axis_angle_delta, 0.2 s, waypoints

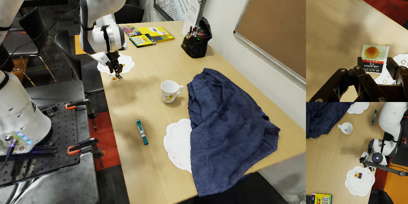R 374 336 41, 6 6 -100, -47 88 2, 47. Camera 252 -468 650, 30 62 -72, 93 -36 8

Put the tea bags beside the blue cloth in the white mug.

position: 0.1 0.5 0.3; rotation: -0.31 -0.95 0.02 1.8; gripper: 4.8
